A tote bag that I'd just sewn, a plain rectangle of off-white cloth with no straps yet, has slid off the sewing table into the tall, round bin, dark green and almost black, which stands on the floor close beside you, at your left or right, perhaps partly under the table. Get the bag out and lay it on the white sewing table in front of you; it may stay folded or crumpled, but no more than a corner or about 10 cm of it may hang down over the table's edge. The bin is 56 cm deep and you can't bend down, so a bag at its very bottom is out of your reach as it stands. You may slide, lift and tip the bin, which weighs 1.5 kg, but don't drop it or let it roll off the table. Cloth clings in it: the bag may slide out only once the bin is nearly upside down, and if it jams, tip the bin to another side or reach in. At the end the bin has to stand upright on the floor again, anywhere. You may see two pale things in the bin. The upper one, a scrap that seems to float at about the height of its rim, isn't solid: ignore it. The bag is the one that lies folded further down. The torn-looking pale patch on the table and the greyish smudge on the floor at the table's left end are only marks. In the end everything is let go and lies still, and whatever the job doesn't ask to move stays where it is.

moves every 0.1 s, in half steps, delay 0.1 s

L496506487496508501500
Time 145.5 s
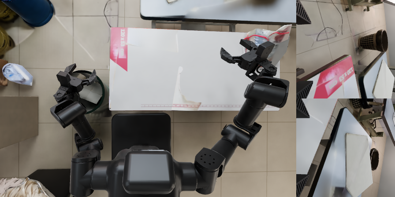C593 R613689320469560574592499539108e617681201 L422723299525558578595499470108e428718180

L492514474491516505500
L482524461484522510492
L483528453480528509492e408470482
L479530452480532511489e410464482
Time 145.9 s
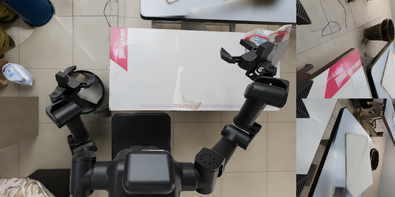C593 R613689320469560574592499539108e617681201 L421725293533564569590500457106e419715178

L477532452480532513492
L483532455482532511492
L484530457484534512495
L486532459486534514493
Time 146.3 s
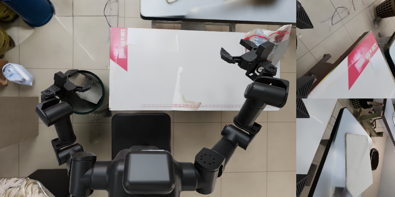C593 R613689320469560574592499539108e617681201 L418731284542575551577500437095e403708175

L486530461486534514495
L492530462486534514493
L489528466488534514495
L495530467490536515493
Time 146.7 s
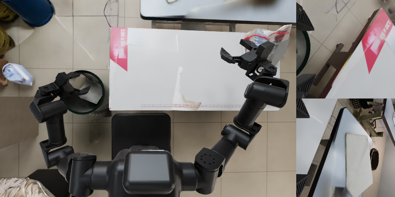C593 R613689320469560574592499539108e617681201 L416736276545583533559501419088e393701175

L493530469490534515495e451450504
L495528469492536515493e450448506
L491528468493536517495
L499530469494536515493
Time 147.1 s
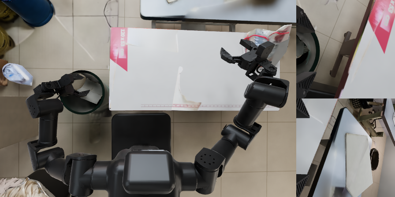C593 R613689320469560574592499539108e617681201 L415740271542589518536501407080e384692177

L498528471494536515495
L498524475496536516494e469454519
L497522479498536514500e471452520
L495524477498536516495
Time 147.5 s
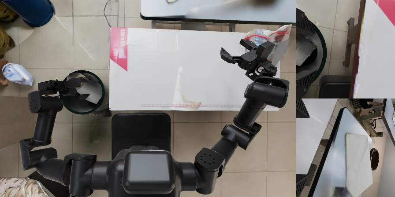C593 R613689320469560574592499539108e617681201 L415745265535594505511501401074e380685180

L499524478498536514500
L501522482500538514495
L499522484502536514500e489474521
L500522484502536512500e489474519
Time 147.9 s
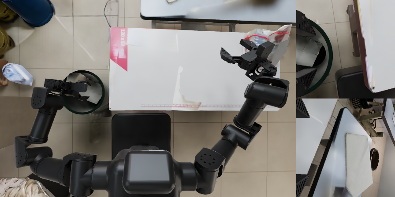C593 R613689320469560574592499539108e617681201 L415750261525597497484501401069e377680183

L500520484502538512500
L502522484504538513500
L502520486504536511500
L504520486506536511500
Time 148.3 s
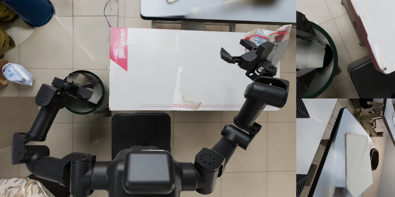C593 R613689320469560574592499539108e617681201 L415754258515599494458501409067e376678187

L504520488506538511500
L506520487507538509500
L508520489507536509500
L508520489507538509500
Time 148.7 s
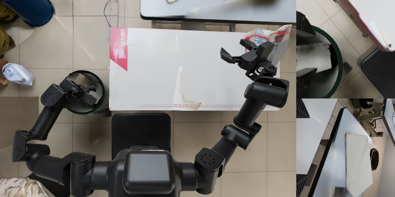C593 R613689320469560574592499539108e617681201 L416759255506600496435500424067e376678188

L511520492509538505500e499496508
L509520491509538505500e499494506
L506520489507538507500
L509520491509538505500
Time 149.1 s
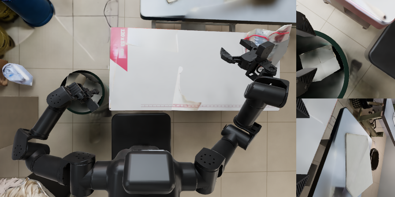C593 R613689320469560574592499539108e617681201 L417763253500600501417500444067e376678189

L511520494510538504500
L511520492510538504500
L509522493510538504500
L511522492510538504500
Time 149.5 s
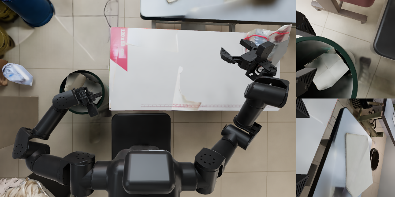C593 R613689320469560574592499539108e617681201 L419768252498600509405501469067e377678189

L511522492510538502500
L513522492508538501500
L510524489508538501500
L515526494508538499500
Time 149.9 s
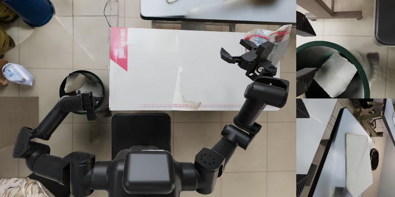C593 R613689320469560574592499539108e617681201 L421773251500599517400500496067e377678189

L511526492508538499500
L513526492506534499500
L509524491504528499500
L511520494504522499500
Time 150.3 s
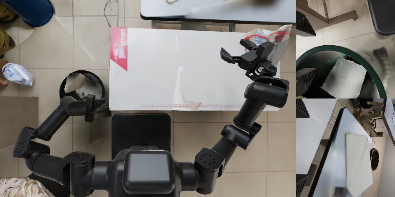C593 R613689320469560574592499539108e617681201 L423778251505597522402500522067e377678189

L507510495502512500500
L503510492500508500500
L503512496502508498500
L505514497500508498500
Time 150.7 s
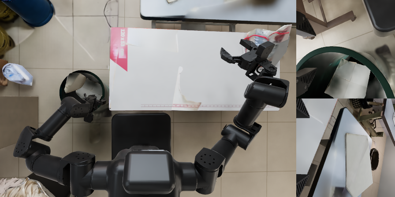C593 R613689320469560574592499539108e617681201 L424780251508597524405500531067e377679189

L503514494500506500500
L502514498502506500500
L502510498
L503506494
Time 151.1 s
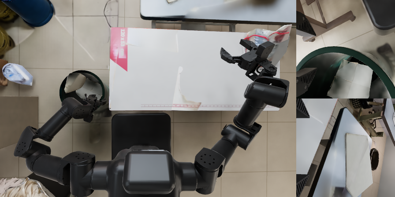C593 R613689320469560574592499539108e617681201 L424783251509596525406500535067e377679188

L503502496
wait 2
L499518494490502502500
L496534489481502507500
L493546493476500510500
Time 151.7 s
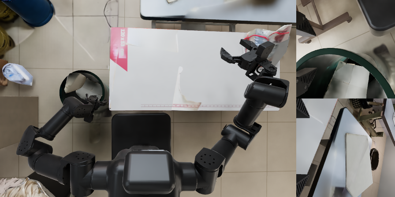C593 R613689320469560574592499539108e617681201 L425786248508598519407500536067e380682190

L489552492472498512500
L491562495476498508500
L492566501485500508500
L492546497491500505500
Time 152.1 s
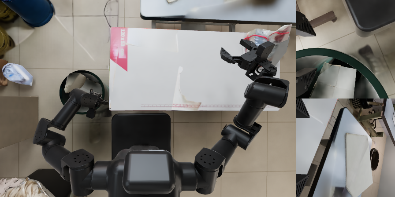C593 R613689320469560574592499539108e617681201 L423798246502600503407501536067e389692198

L498546500
L493556505
L500540498
L496532499
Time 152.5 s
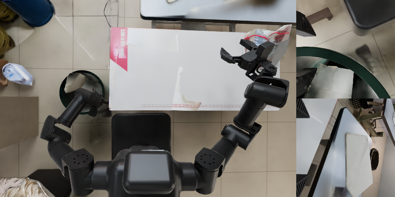C593 R613689320469560574592499539108e617681201 L423808246501600500407501537067e394696201

L497534508
L500536500
L498526502
L495520503
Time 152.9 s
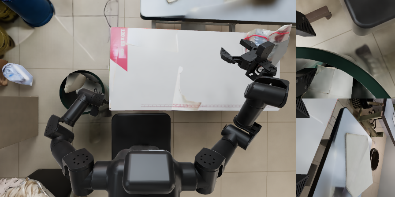C593 R613689320469560574592499539108e617681201 L423815246501600500407501537067e397698202

L497518504
L497516504
L497514504
L497512504
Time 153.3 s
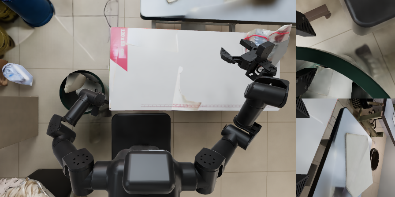C593 R613689320469560574592499539108e617681201 L423819246501600500407501537067e399699203

L497512504
L497512504
L497508504
L497502504500500500460
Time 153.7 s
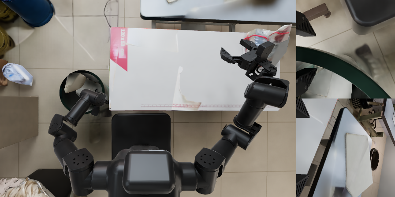C593 R613689320469560574592499539108e617681201 L423821246501600500407501536067e400700204

L497500504500500500460
L497498506500500502460
L497498504500500502460
L502498502500498500472
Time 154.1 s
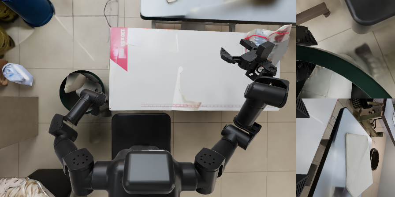C593 R613689320469560574592499539108e617681201 L422821246500600500407500537028e401700204

L504500501500498498474
L504500501500500498474
L504500501500500498474
hold
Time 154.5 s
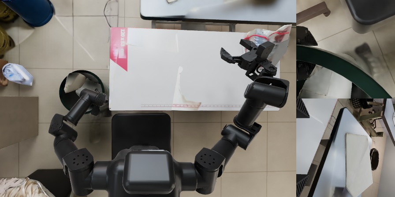C593 R613689320469560574592499539108e617681201 L422821246500600500407500536027e400700204

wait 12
L487488506
L472474512
L461464518
L462462522500500500477
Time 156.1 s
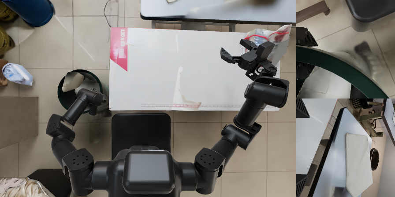C593 R613689320469560574592499539108e617681201 L418818247499600500407500536024e398698204

L464458523500500498479
L461454526502500498480
L448448532504500503481
L440444535503500505480
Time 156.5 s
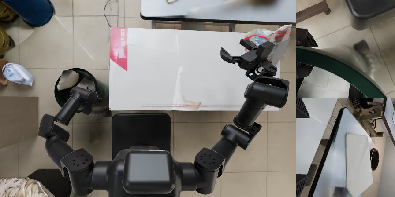C593 R613689320469560574592499539108e617681201 L411811249502600498407502536021e392692204

L438440533
L437438527
L444446495504502503490
L437456476505504507490
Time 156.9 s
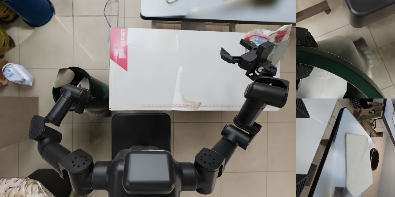C593 R613689320469560574592499539108e617681201 L402802251503600498407504536024e386685203

L452472470503504507490
L466484458503504507490
L479490452504504503490
L479492450
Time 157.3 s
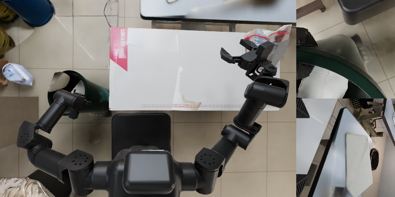C593 R613689320469560574592499539108e617681201 L396798241502600499408503539023e379678196

L474492445503504505490
L471492441503506507490
L470492447503506507490
L475494441501504506490
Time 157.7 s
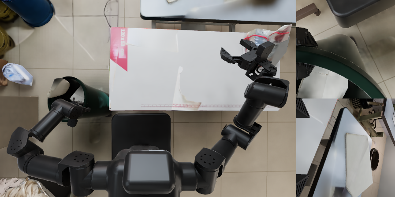C593 R613689320469560574592499539108e617681201 L394797229503600499409503541023e374671190

L480494436501504506490
L479494442501506504490
L477494440501506504490
L479494438503506507490
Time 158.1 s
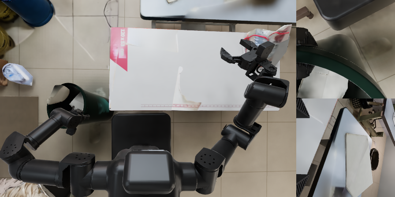C593 R613689320469560574592499539108e617681201 L393797216503600499410503543023e371664186

L481494442501506506490
L481494438501506506490
L484496435501506504490
L485496441501506504490
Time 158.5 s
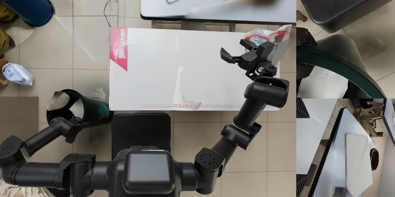C593 R613689320469560574592499539108e617681201 L392797203502600499411502546023e369657183

L484496437501506504490
L484496433501506506490
L486496437501506506490
L486496435499506504490
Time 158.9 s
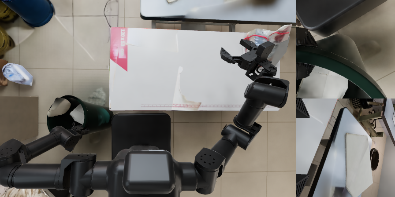C593 R613689320469560574592499539108e617681201 L392797190502600500413502549023e368653182

L488496431499506504490
L487496437501506504490
L484498433501506504490
L484498431501506506490
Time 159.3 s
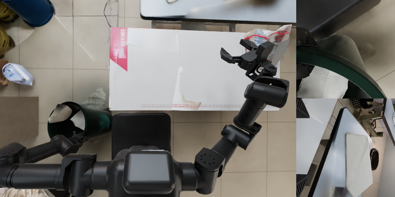C593 R613689320469560574592499539108e617681201 L393797176503600500415502552023e368652181

L486498435499504506490
L492510436499504506490
L502524438501504506490
L507532453503502507490
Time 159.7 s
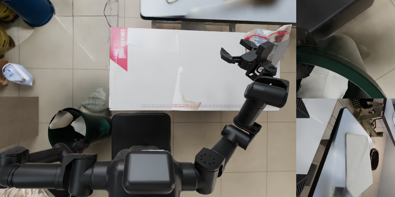C593 R613689320469560574592499539108e617681201 L394799164501600500416501554023e368655178

L508532465503502509490
L508530473504502511490
L510532477504502511490
L508532487506502511490
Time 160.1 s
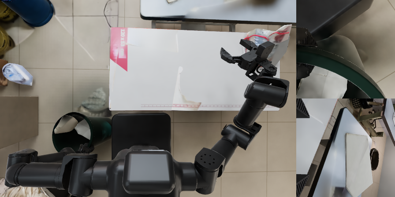C593 R613689320469560574592499539108e617681201 L400804155500600500416500554023e370663174

L500500500500500500490
L500500500500500500490
L482504509505502507490
L482500511503502505490
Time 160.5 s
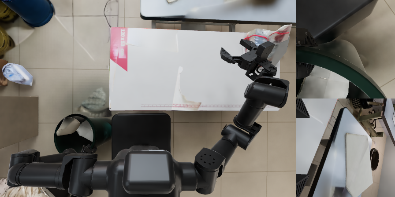C593 R613689320469560574592499539108e617681201 L405805152502600499415502553022e370665173

L476500512503502507490e497494504
L484502510503502505490
L484500512
L482500511
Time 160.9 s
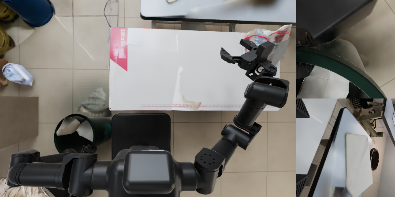C593 R613689320469560574592499539108e617681201 L404805152502600500416502553022e370665173

L484500512
L486502510
L488502510
L488502510
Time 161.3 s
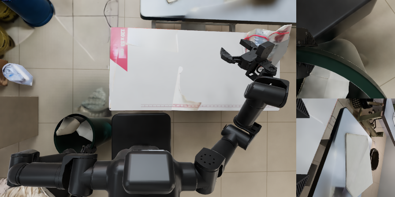C593 R613689320469560574592499539108e617681201 L404804153502600500416501554022e370665173

L490502502505500509490
L491502495510500516490
L509512479510500516490
L525522469510500516490
L518514474505500509490
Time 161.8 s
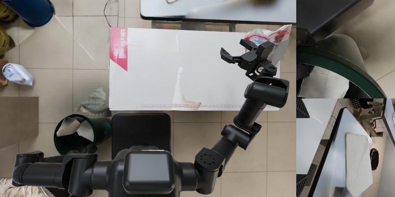C593 R613689320469560574592499539108e617681201 L404807152492599507416490553023e372670171

L518510473501502506490
L516512472502502510490
L516514474504500511490
L511508481503500507490
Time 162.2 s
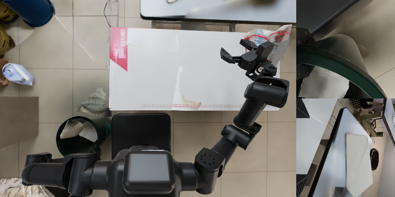C593 R613689320469560574592499539108e617681201 L409810149487599510417483553023e376678166

L506506485503500507490
L504504486503502507490
L504504486503502507490
L504502486
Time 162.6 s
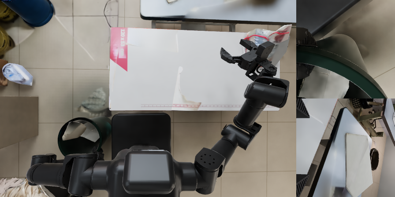C593 R613689320469560574592499539108e617681201 L412812147484598513417480552023e379683164

L502502486501500506490
L502502486503500507490
L500502488503502507490
L498500490
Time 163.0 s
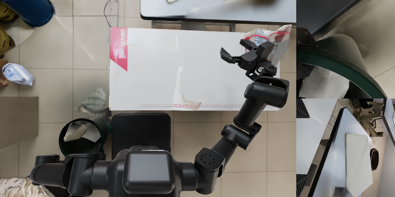C593 R613689320469560574592499539108e617681201 L414814145481597514418477552024e381685162

L495496493
L493494495
L493494495
L493494495
L493494495
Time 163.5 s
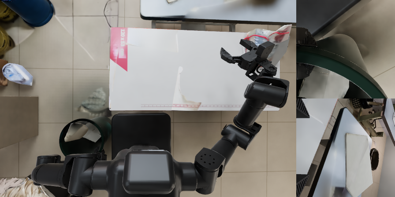C593 R613689320469560574592499539108e617681201 L414814145481597514418476552024e382686161

L495496495
hold
hold
hold
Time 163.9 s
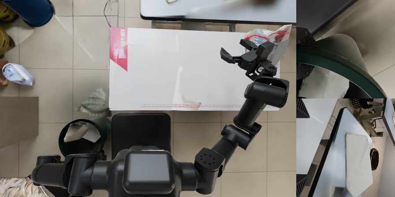C593 R613689320469560574592499539108e617681201 L413814144480597515418475552024e382686161

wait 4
L500506500
L500512500
L500516500
L502518502
L503514505
L501514508
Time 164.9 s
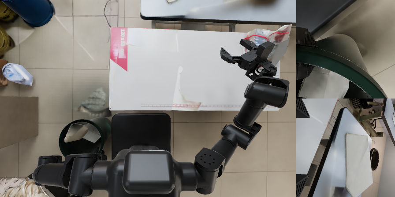C593 R613689320469560574592499539108e617681201 L413816143480597514419475553024e383687161

L503518509
L503516509
L502512510500498498540
L502508510500498498540
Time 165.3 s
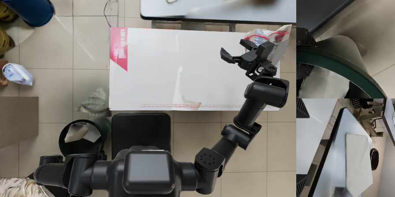C593 R613689320469560574592499539108e617681201 L413817143479597514419475553025e384688160

L505508509500498498538
L510506504499500496520
L510506502499500496507
L508504501
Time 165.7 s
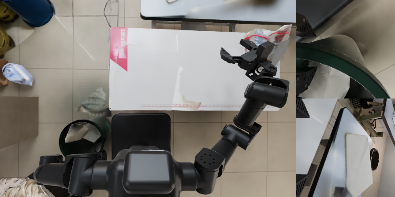C593 R613689320469560574592499539108e617681201 L412818144479597515419475552064e384688161

L504502501
L504502501
hold
hold
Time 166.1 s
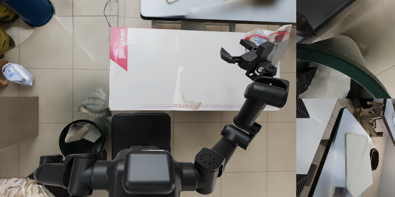C593 R613689320469560574592499539108e617681201 L413818144480597514418475552064e383688161

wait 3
L505474495
L511448492
L517424482
L522416477
L522412477
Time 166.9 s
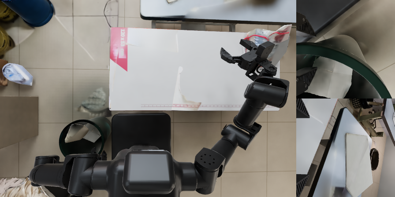C593 R613689320469560574592499539108e617681201 L415807144479597515419474552064e380683162

L521410479
L491432503496502497500
L464454523495506495500
L461474528
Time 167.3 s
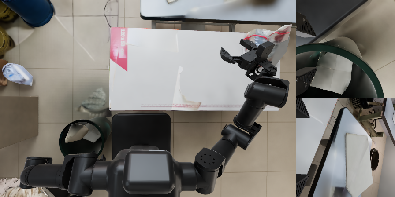C593 R613689320469560574592499539108e617681201 L415792143481597514419477554065e375675165

L462488535498504498500
L455496540497504495500
L447496544500506498500
L453496539500506498500
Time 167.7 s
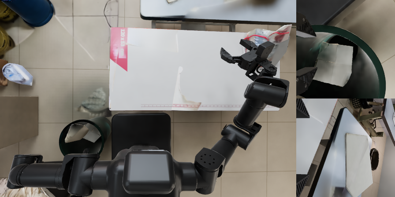C593 R613689320469560574592499539108e617681201 L405790150484598512421480557065e370665171

L458498534498504498500
L462498535500504500500
L469498528500504500500
L479498517
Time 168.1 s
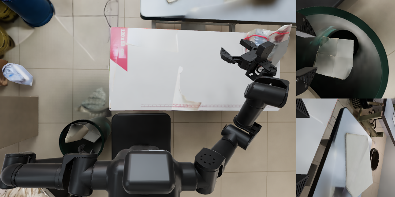C593 R613689320469560574592499539108e617681201 L398790156485598512422481560065e369658175

L481498515
L484500512498502498500
L482500513
L484498514
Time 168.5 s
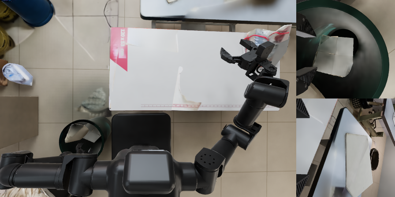C593 R613689320469560574592499539108e617681201 L394790158487599511423483561065e368655177

L488498510
L488500510
L486500510500502500500
L489500508
